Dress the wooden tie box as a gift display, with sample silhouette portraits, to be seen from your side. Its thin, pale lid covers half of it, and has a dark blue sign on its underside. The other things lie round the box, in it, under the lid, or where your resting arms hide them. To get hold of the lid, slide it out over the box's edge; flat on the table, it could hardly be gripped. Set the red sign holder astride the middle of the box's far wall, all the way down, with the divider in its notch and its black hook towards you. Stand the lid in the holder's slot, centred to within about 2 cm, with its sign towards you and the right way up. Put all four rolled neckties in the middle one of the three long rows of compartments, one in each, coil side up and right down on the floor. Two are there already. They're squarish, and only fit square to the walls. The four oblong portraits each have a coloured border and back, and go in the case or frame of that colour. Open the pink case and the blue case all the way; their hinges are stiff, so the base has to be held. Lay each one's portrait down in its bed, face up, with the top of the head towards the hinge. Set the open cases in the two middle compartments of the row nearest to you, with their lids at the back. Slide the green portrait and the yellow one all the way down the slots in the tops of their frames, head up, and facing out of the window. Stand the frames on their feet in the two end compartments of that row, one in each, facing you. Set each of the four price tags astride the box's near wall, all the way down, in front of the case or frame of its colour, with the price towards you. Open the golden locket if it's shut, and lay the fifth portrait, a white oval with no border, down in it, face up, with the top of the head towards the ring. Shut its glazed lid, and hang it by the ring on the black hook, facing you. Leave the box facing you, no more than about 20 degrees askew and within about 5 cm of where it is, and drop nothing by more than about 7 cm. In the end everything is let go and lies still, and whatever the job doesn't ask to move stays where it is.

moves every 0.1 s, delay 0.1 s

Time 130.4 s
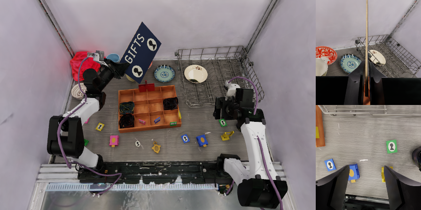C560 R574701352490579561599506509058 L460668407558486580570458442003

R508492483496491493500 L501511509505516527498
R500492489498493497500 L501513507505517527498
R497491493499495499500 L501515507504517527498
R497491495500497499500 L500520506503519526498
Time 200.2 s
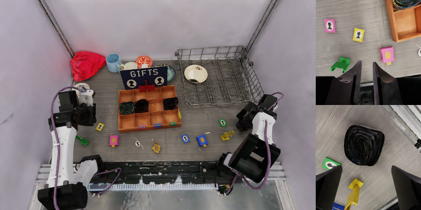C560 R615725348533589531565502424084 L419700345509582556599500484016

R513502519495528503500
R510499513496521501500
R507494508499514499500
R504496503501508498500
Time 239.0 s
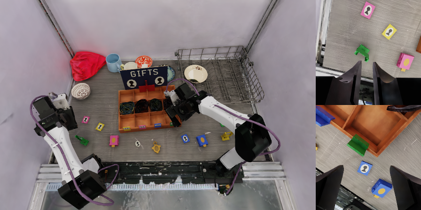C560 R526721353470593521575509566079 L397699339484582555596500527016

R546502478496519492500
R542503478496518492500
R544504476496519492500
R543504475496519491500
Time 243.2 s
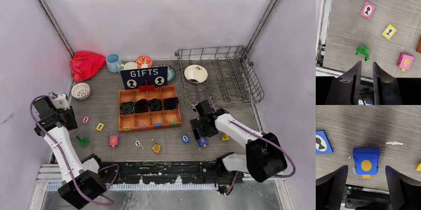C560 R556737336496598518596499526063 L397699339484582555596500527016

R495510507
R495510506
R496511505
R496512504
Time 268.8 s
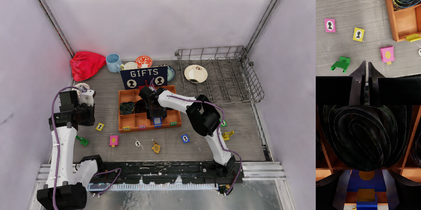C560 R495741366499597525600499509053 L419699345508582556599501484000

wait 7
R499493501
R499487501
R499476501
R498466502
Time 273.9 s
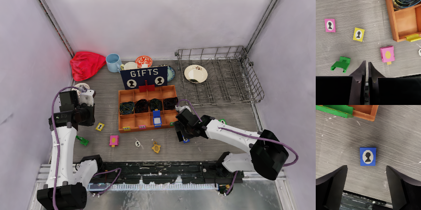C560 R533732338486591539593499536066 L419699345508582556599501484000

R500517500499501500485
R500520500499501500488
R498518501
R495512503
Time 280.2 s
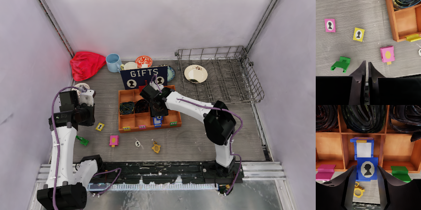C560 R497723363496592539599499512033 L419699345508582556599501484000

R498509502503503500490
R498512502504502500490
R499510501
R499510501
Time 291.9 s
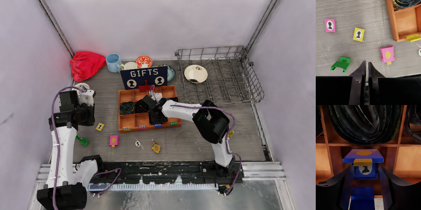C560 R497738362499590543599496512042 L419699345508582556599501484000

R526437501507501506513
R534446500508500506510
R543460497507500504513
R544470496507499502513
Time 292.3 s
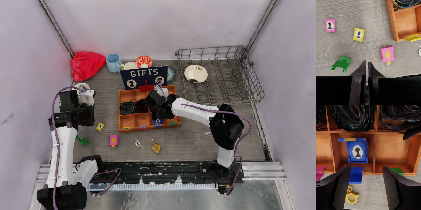C560 R504724361495588547599499512055 L419699345508582556599501484000

R542474496508499502510
R540475496509499504513
R538475498510499505512
R537477499511499505508
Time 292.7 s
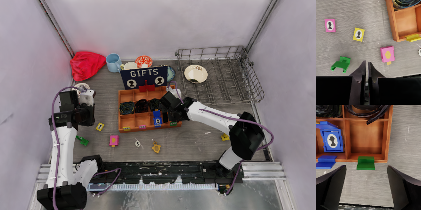C560 R519720356496587550599498512074 L419699345508582556599501484000

R537481500509498505500
R537485500508498504500
R537488501506498504500
R537490500505497503500
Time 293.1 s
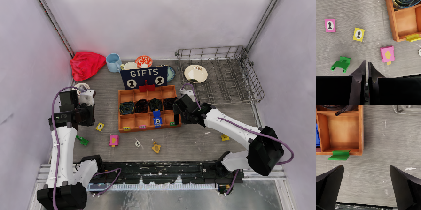C560 R534718354495584554599498511078 L419699345508582556599501484000

R536492500504496503500
R536493499503496503500
R536493497503495504500
R536494496503494504500
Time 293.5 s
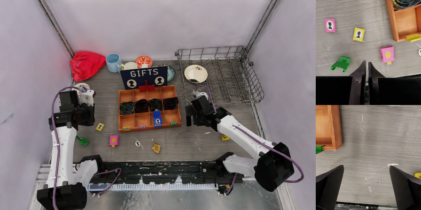C560 R548719352496584555600499510078 L419699345508582556599501484000

R535495494502493504500
R535494491502492504500
R534494488502491505500
R528495488501491504500
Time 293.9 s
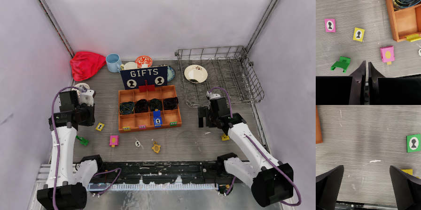C560 R563720350494583556600502508078 L419699345508582556599501484000

R526493485503490505500
R525491484505489506500
R526488482509490506500
R525485482513490506500
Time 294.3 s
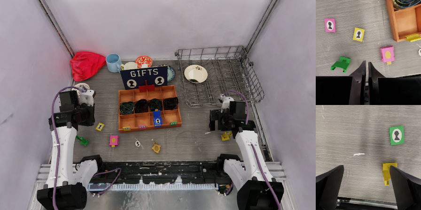C560 R575720345492582557600505508078 L419699345508582556599501484000

R518482484517488504500
R513481486519488503500
R502483492516488502500
R498483495517488499500
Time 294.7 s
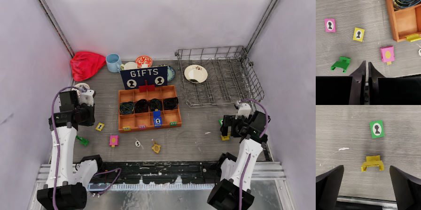C560 R587717339492573568600505505078 L419699345508582556599501484000

R496483498517489498500
R501483497518493497500
R499485499514494498500
R493491503510492500500
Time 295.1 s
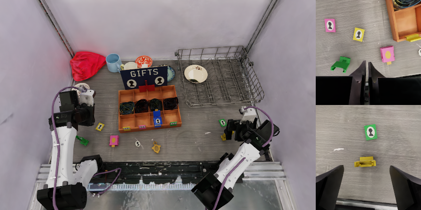C560 R590714337493565576600501508078 L419699345508582556599501484000

R489496504507492501500
R490500504506494501500
R493500504506496501500
R495498505507496500500
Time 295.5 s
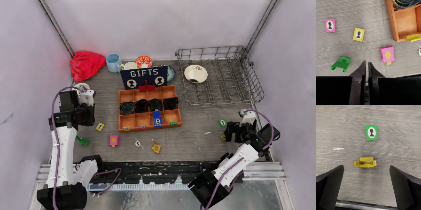C560 R590716337491562578599500511078 L419699345508582556599501484000

R498497506507497499500
R499494507507497499500
R500490507507497498500
R500488507507497499500
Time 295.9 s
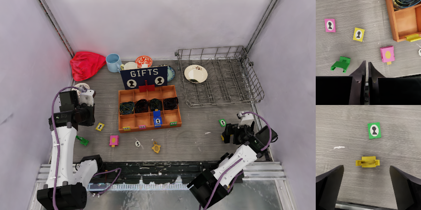C560 R588719336489562578599501513078 L419699345508582556599501484000

R500487507507498499500
R499487507506498499500
R498488507506497499500
R498489506505498499500
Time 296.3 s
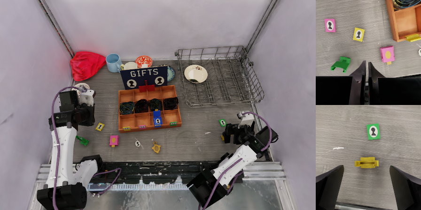C560 R589719336490561579599500513078 L419699345508582556599501484000

R499490505504499500500
R500492503503499500500
R501494502
R502495501
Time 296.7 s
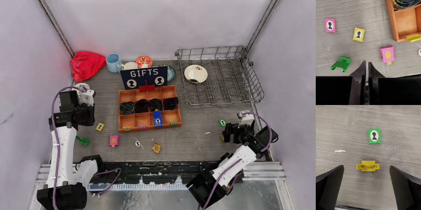C560 R588717338488558581599500515078 L419699345508582556599501484000

R502496501
R502498500
hold
hold
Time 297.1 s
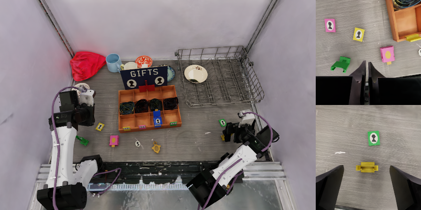C560 R588716338488557582599499515078 L419699345508582556599501484000

hold
hold
hold
R498509502499500500484
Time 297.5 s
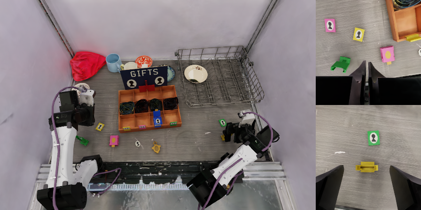C560 R588716338488557581599499515078 L419699345508582556599501484000

R497516504499500500484
R497519505499501500488
R498525502
R501524500498503500500
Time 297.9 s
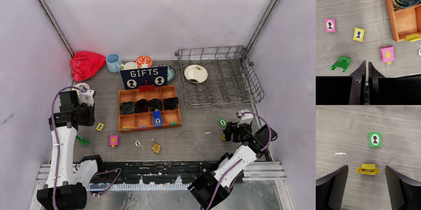C560 R588717339486556582598499517062 L419699345508582556599501484000

R503522500498504499500
R503520499498503499500
R502517499498503499500
R502517499498503500500
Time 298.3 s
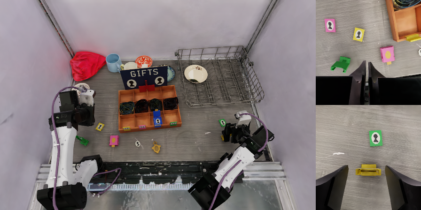C560 R587721340487557581599499517062 L419699345508582556599501484000

R502518498
R501520498
R500518498
R501515498
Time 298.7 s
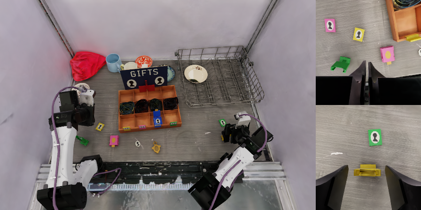C560 R588724340487557581599499516062 L419699345508582556599501484000

R501512498
R500511498
R500511498
R500511497
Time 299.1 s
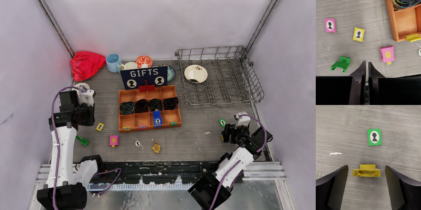C560 R588724340488556582599499516062 L419699345508582556599501484000

R500509497
R500505499
R500502500
hold
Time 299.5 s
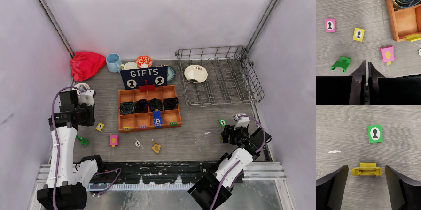C560 R588727339489558581599500514062 L419699345508582556599501484000

hold
hold
hold
hold
R500500500500499500460
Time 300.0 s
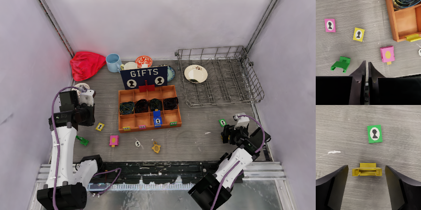C560 R588727339489558581599499514062 L419699345508582556599501484000

R500500500500499500460
R500500500500499500460
R500500500500499500460
R500500500500499500460
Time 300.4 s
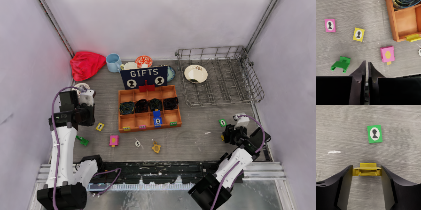C560 R588727339489558581599499514046 L419699345508582556599501484000

R500500500500499500460
hold
hold
hold
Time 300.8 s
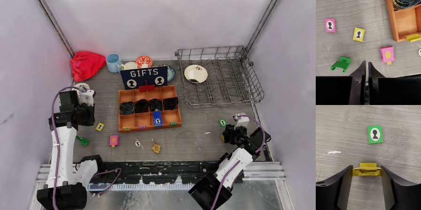C560 R588727340488558581599499515046 L419699345508582556599501484000

hold
hold
R500487499 L488500499500494500500
R500473499 L477500498500488500500
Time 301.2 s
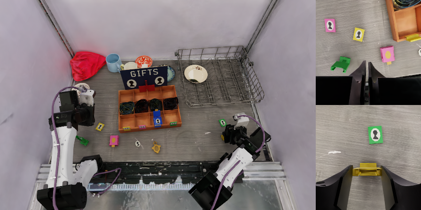C560 R588727340488558581599499516046 L419699345508582556599501484000

R500459500 L470499496500484500500
R501448503499501500490 L470499495500484500500
R500450502 L473499495500486500500
R496455507492501503490 L474499494500486500500
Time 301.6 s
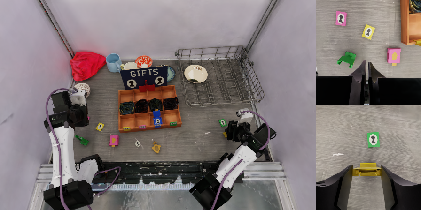C560 R589716340488558581599498516046 L411699344499582557600501500000

R492460512487500506490 L474499492501486500500
R491462517484501507490 L475499492501486500500
R492467523483505505490 L477499492501487500500
R492472526484507503490 L479499492501489500500
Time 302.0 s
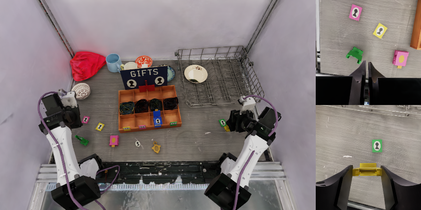C560 R586703346481566573597504522046 L402699341490582556599501516000

R490473530484508501490 L480499492501489500500
R489476532487510499490 L487499495501493500500
R487477534489511497490 L494499498501497500500
R484480533491510496490
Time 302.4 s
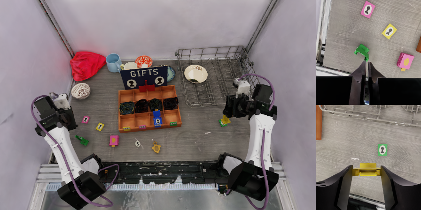C560 R581698356478577560597510522046 L397699339484582554596501528000

R491481523496510497490
R489483524498510496490
R484485523499510496490
R474481531499508495490
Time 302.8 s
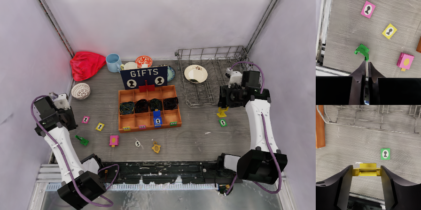C560 R576696364483583553598508518046 L397699339483582554596501528000

R482483525501508497490
R483484524502509497490
R480485522502509496490
R471482528503508495490
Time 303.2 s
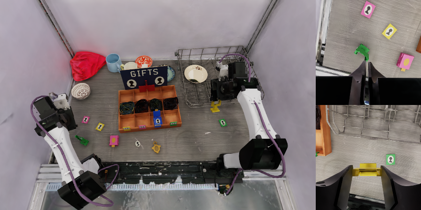C560 R569695371485585550598507517046 L397699339484582554596501528000

R476484523503507497490
R478486519504508497490
R477486518505509497490
R468484522506509496490
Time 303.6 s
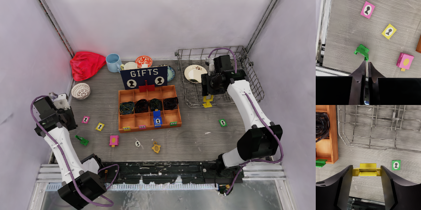C560 R559694378490587549599503516046 L397699339484582555596501527000

R473485518506507497490
R474487517506508497490
R475486516506509497490
R466484519508508497490
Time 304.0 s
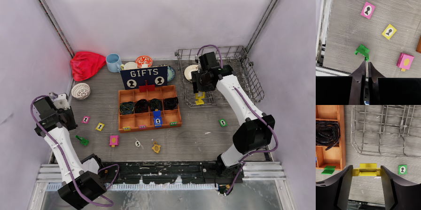C560 R549694382492587549599500516046 L397699339484582555596501527000

R472485514507506498490
R472488511507507499490
R473487511508508499490
R464485513509508498490
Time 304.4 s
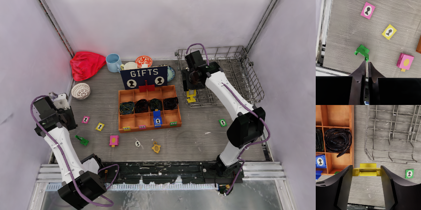C560 R538694386495586550599497515046 L397699339484582555596501527000

R470486510508507499490
R470487507509507499490
R472487506509508499490
R464486507510508499490
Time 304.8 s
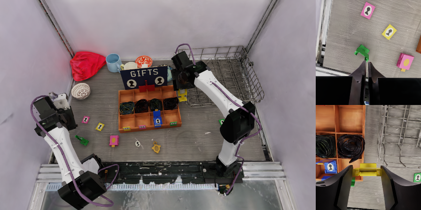C560 R527695387497585553599494514046 L397699339484582555596501527000

R469486506509506500490
R470488503509507500490
R472488502510508500490
R463486503512508501490
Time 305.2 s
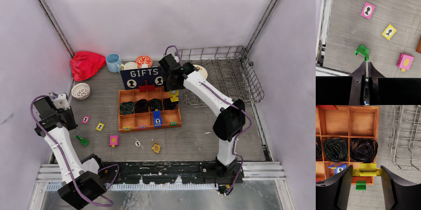C560 R516696388499583555599492514046 L397699339484582555596501527000

R470486502510506501490
R470488500510506502490
R471487500511507502490
R464486498512507502490
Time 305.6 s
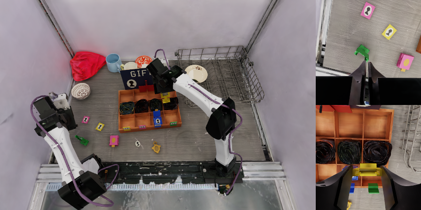C560 R505698386499581558599491514046 L397699339484582555596501527000

R470485498511506502490
R469487495511506502490
R472487494511507503490
R466486494513507503490
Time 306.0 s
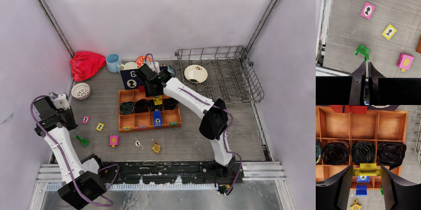C560 R494699384499578562599491513046 L397699339484582555596501527000

R473486495511506503490
R471487492511506503490
R472487491511506504490
R467486489513506505490
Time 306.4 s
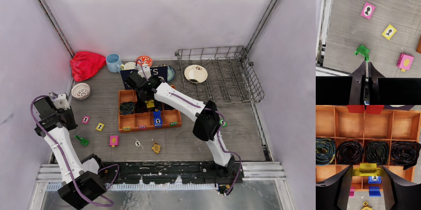C560 R483700380498575566599491513046 L397699339484582555596501527000

R475486491511506504490
R473486489511505505490
R472485489512506506490
R469486486513506506490
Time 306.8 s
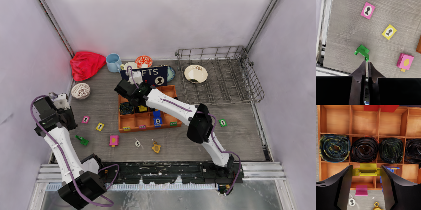C560 R473702375496572569599492514046 L397699339484582555596501527000

R464487480513505506490
R464489476513505507490
R473487481512506506490
R477489483512506506490
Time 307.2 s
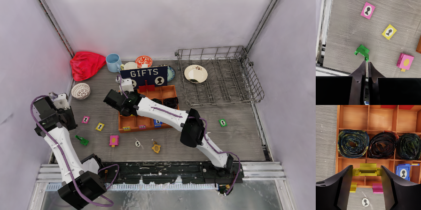C560 R461705367493568573599494515046 L397699339484582555596501527000

R479488487512506507490
R485487491511506507490
R488492494510506507490
R490493498510506507490
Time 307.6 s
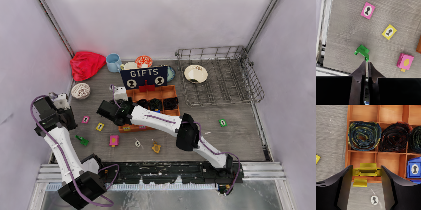C560 R455707361492565575599495515046 L397699339484582555596501527000

R492497501510506507490
R495498502509505505490
R497498502508505505490
R497493503508505506490
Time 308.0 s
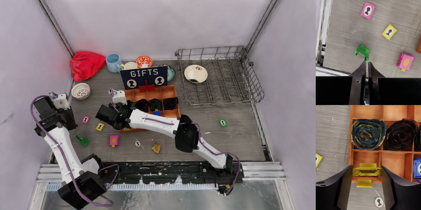C560 R454710360492564577599496514046 L397699339484582555596501527000

R498492504507505506490
R498491504507504505490
R498489504507504506490
R498491503507504505490
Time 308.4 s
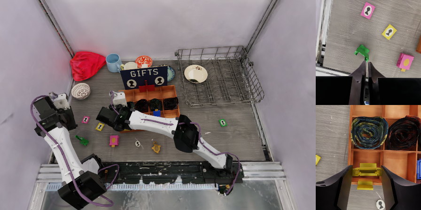C560 R453714360492563577599496514046 L397699339484582555596501527000

R499490503507504505490
R499484503507504505490
R499483503507504505490
R500481503507504505490
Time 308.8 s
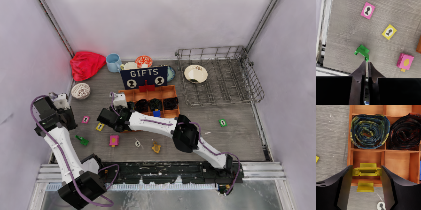C560 R453717360492563577599496514046 L397699339484582555596501527000

R500481503507504505490
R500481503507504505490
R500481502507504505490
R500481502505503504490
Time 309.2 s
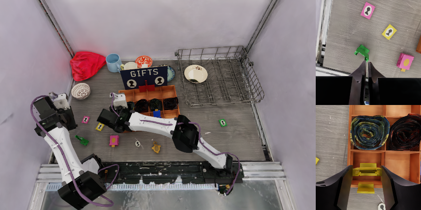C560 R453717360493561579599496512046 L397699339484582555596501527000

R501482502504502504490
R501483502502501503490
R501487502501501503490
R500494501
